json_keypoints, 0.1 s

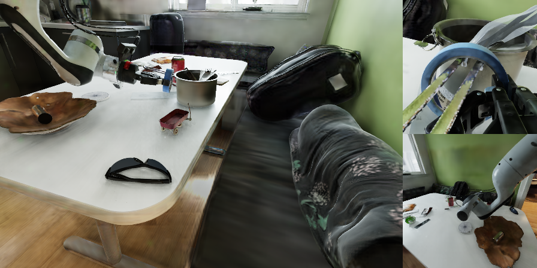R 791 98 75, 62 -76 -21, -75 -65 12, 9. Camera 280 -503 309, 67 55 -50, 65 -76 4
{"arm": {"points": [716.7, 188.7, 100.1, 802.0, 107.4, 73.3, 780.1, 88.4, 76.8]}}

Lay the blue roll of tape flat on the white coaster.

{"arm": {"points": [715.2, 187.7, 99.6, 797.2, 103.5, 73.5, 781.9, 90.2, 76.0]}}
